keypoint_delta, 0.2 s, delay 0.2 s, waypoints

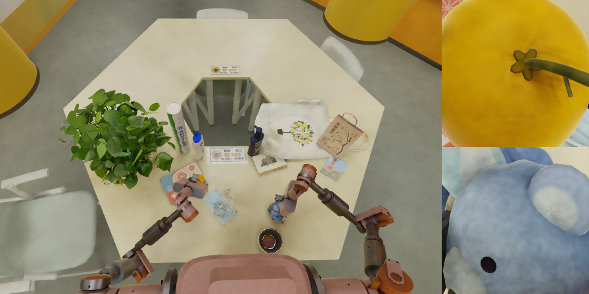R 312 1175 293, 0 100 0, 34 0 94, 56. L -107 1166 408, 16 82 55, 96 -1 -27, 69. Camera 1258, 1 89 46, 100 -1 0

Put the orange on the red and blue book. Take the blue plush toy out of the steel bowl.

R498497501501500503497501494 L446520507481503513485501492
